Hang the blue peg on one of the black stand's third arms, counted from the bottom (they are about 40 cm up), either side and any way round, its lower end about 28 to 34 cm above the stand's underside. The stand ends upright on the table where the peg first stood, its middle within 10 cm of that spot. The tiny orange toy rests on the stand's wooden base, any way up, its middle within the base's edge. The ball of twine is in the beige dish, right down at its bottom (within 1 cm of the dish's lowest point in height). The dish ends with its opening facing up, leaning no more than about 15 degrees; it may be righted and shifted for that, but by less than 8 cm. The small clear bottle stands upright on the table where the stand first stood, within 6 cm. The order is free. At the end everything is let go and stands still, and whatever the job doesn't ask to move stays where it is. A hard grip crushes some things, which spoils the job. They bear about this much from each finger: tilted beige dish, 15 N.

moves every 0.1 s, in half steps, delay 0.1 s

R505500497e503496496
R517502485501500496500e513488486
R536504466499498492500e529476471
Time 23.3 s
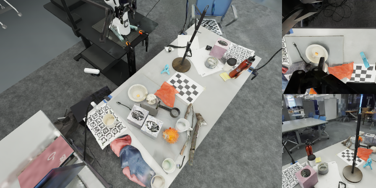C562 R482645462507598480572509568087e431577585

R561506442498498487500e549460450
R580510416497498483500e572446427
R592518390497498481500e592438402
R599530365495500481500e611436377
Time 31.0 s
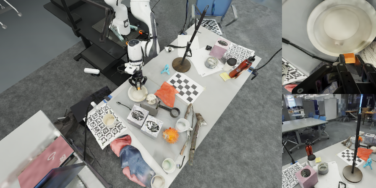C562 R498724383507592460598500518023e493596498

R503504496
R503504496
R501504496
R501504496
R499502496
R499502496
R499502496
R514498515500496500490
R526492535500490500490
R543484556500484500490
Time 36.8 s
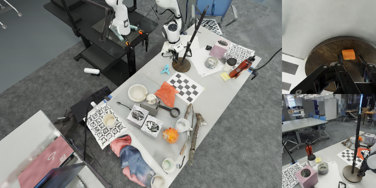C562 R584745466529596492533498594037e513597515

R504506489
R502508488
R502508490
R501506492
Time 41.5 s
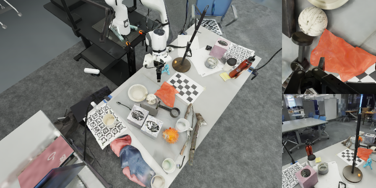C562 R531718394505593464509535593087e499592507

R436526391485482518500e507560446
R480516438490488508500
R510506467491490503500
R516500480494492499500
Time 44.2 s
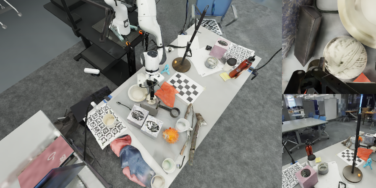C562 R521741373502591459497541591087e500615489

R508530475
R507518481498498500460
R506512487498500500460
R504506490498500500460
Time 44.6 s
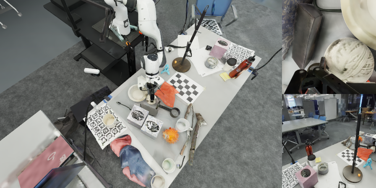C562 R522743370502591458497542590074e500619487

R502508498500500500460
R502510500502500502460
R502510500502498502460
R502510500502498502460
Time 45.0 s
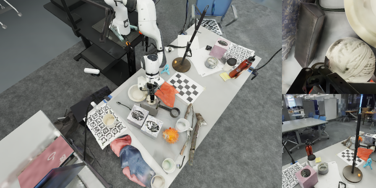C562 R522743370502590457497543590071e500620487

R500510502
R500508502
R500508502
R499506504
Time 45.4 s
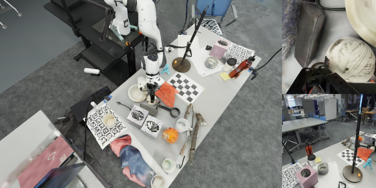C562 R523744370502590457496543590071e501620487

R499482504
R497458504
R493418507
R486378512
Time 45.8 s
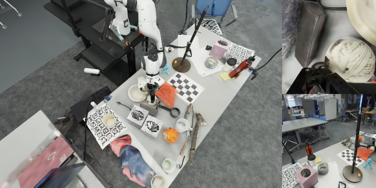C562 R523741369502590457496543590071e500617488

R481364517
R477368526
R478404533
R480438535
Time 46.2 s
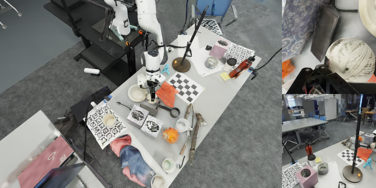C562 R522727368503590457496543590071e499611490

R482462533
R485474528
R488474524
R488470520
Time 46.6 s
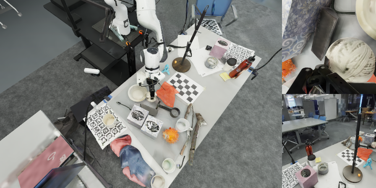C562 R521727369502591458495542591071e498608492

R491470517
R493476515
R494486511
R497496506
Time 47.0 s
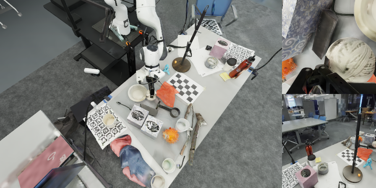C562 R520723372502591458495542591071e498605494

hold
R500506498
R503506496
R503504494
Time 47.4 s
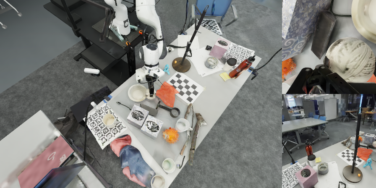C562 R519723372502591458495542591071e498604494

R503504494
R501504494
R501504492
R501504492
R501504492
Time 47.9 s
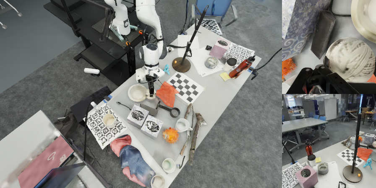C562 R520723372502591458496542591071e498604494

R486504502502508498490
R470506511506516499490
R445506525513526498490
R428506538517534497490
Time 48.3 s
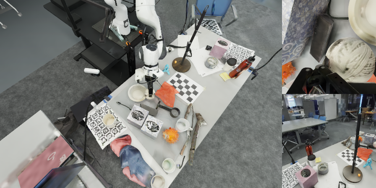C562 R516724373499592461501539592071e498604494

R441504538515528496490
R439506546515530495490
R437506556517534493490
R446504554516530493490
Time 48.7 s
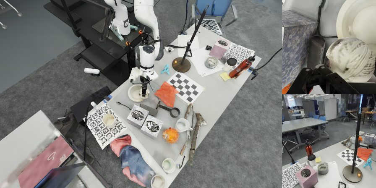C562 R505727377493595469516532593071e497603494

R453522551514528492490
R459542548514526492490
R464552544514522492490
R472562532509516493490
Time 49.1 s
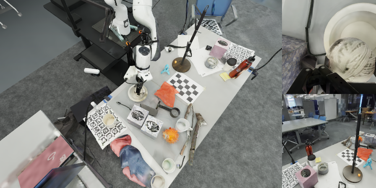C562 R498731383491597476529525592071e496604494

R482570519505510495490
R494562511503506494490
R504554503499504494490
R509532493497502493516
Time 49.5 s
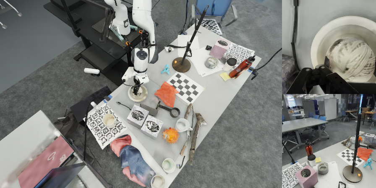C562 R494741387490598481533521592071e497607492

R510516488495502493516
R508506487495502493516
R508506487495502493509
R508506489495500495500
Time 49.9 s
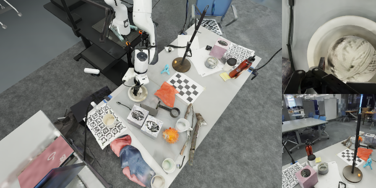C562 R495742386490598481533521592087e497608491

R508506491495500495500
R505506493495500495500
R503506494
R499502496
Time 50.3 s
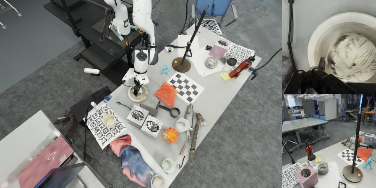C562 R496743385492597479535523591086e497608490

R498500498
hold
R503478505
R504458511
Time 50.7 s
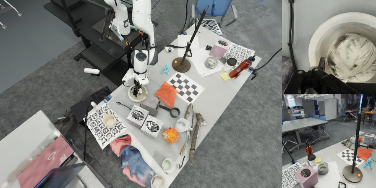C562 R496742385492597478534523591086e496608491

R506420521502502500500
R508388536502508500500
R508368558504520501500
R507362578508534501500
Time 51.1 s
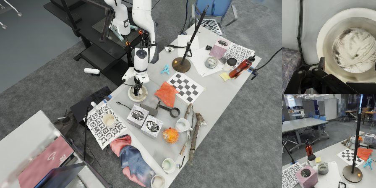C562 R498729384492597476538525589086e497601496

R505372590508542501500
R502384594508546501500
R497410587508542501500
R493430578508536501500
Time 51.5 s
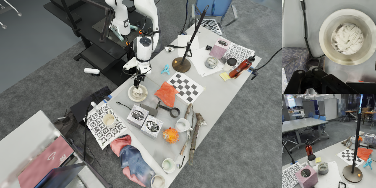C562 R500713391489597478554525581086e498592505

R487458563508526501500
R483476550508516503500
R483488542508512503500
R484492536508508503500
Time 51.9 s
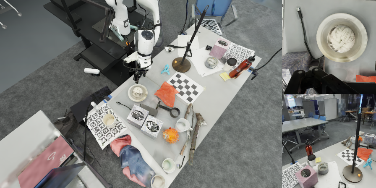C562 R500710393488597479558524577086e498589509

R486492534508508503500
R488490532508506503500
R493490527506506503500
R497490520
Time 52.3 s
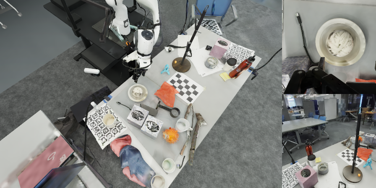C562 R499710396486597482560523577086e498588510

R498494512
R499498504
hold
hold
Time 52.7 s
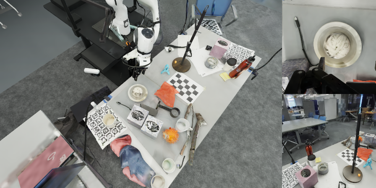C562 R498708398486597483561523576086e498586512

R501502496
R501502496
R501502496
R501502496
R501502496
R501502496
R501502496
R501502496e500502498
R504504499498502500500e504502501
R510504502498504502500e506502503
R515506505496508501500e511502506
R523508510495510503500e515504509
R526510515493514505500e520504514
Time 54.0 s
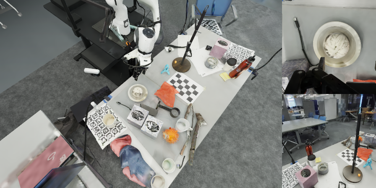C562 R501709399485597482563523574086e498586512

R527510517491516505500e523504518
R531512520489518504500e527504521
R535512520485520505500e528504525
R537512521483522505500e532504528
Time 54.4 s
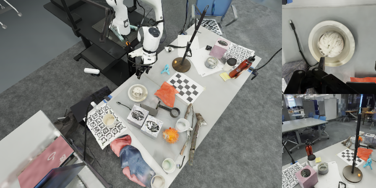C562 R506710402481596481569527567086e501587515

R541512523481524505500e533504532
R544510526479524502500e535504534
R548510529475526502500e534504538
R549510531473526501500e534504540
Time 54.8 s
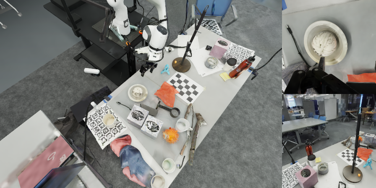C562 R515711408475594475577535554086e506587521

R553510536474526499500e533504544
R554510538472526497500e533504546
R556508538470526495500e532504548
R556506540471526493500e530504550
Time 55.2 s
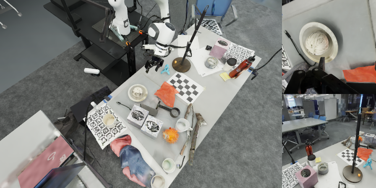C562 R523712413471590469583540540086e510588526

R558506543470526489500e529504554
R557506544470524487500e527504555
R557504546470524487500e525504555
R556504550470522485500e523504557
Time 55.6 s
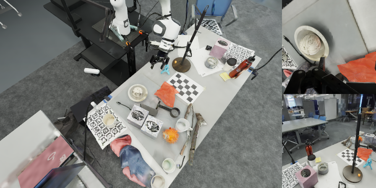C562 R533712421470587460589540522086e514588534

R556504550471522483500e520504558
R556504552471520479500e518504558
R554504554473520479500e514504557
R549504555474518477500e512504557
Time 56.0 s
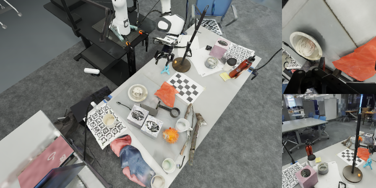C562 R544713431473582450594534504086e517588544

R549504555476516475500e511504555
R545504555478516476500e507504554
R542504552480514474500e505504552
R540502552482514475500e504502549
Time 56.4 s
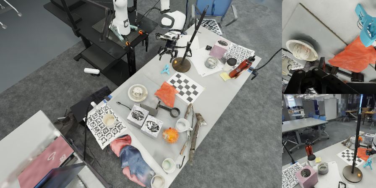C562 R551713439476579444597524493086e518588551

R536502549484512475500e502502547
R533502546486510477500e501502543
R529502544488508478500e501502541
R525502541489508480500e500502536
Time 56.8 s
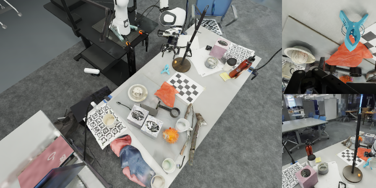C562 R557713447481577439598512485086e518589557

R522504536491506480500e498502532
R519504532493504483500e499502528
R514504525495504485500e500502522
R509502518496502487500e499502518
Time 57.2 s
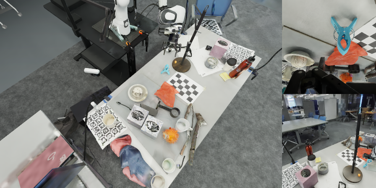C562 R560713452484576437598504481086e518589561

R506502511497500491500e500502512
R503502507499498494500e501502506
hold
hold
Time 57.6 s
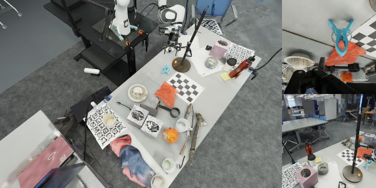C562 R561713453485575436598501479086e518589563

hold
hold
hold
hold
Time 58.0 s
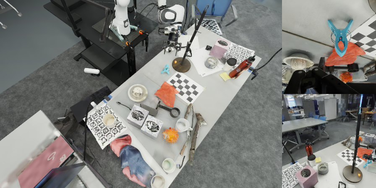C562 R561713453487576436598500480086e518589563

hold
hold
hold
hold
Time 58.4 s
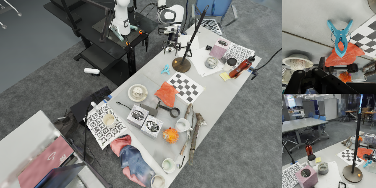C562 R561713454488576436598500481086e518589563

R496514485498500502476
R491528472496498501476
R486550453496498501479
R480568438494498501490
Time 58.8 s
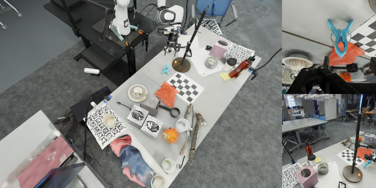C562 R560715451488575435598500482063e521592563

R484566440
R491568437
R501570435
R508560444
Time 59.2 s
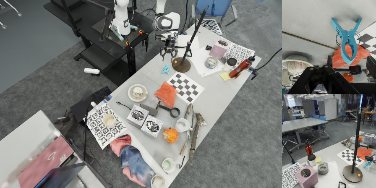C562 R555724444488574433598500482062e528600560

R508550453
R510540465
R511532473
R513524482500500498460
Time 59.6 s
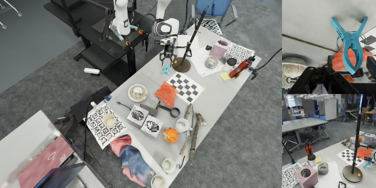C562 R555729438488573433598500483062e532606556

R512518488500502498460
R512514492502502498460
R511512494502502498460
R509512493502502498461
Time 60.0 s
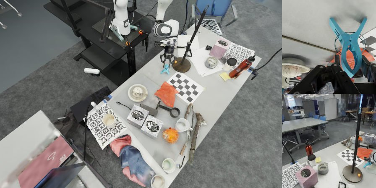C562 R555730438488572432599500483032e533608555

R507512493502502498468
R507512495502502498468
R505512497502502500468
R502512502
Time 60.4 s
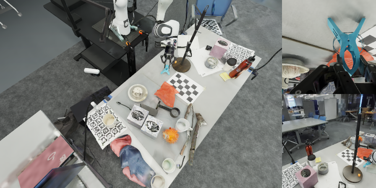C562 R557730436489573432598499482032e533608554

R499512504
R499512508
R497512508
R497512508
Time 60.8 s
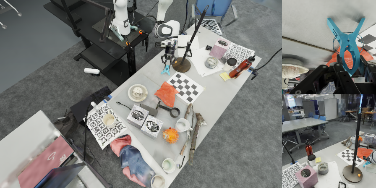C562 R557730436488573432598499482032e532607554

R497512508
R496486510
R494460509
R482420521
R468380535
R456372543
R448386554506500503490
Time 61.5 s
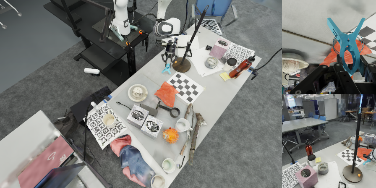C562 R557719435489571430598498482032e529602556

R453428551508500503490
R461460540510500504490
R469480529507498505490
R476484520505498505490
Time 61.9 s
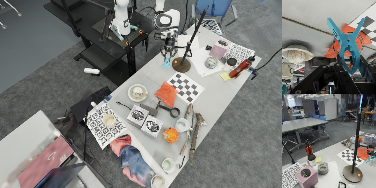C562 R554712440489573432598497481032e523594560

R479484515503498507490
R481482513503498505490
R485484514
R490488510
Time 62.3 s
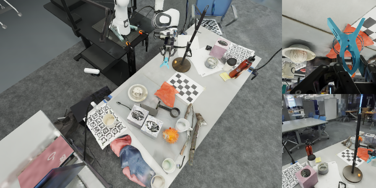C562 R552711441488573432598499482032e521592560

R495494507
R497498504
hold
hold
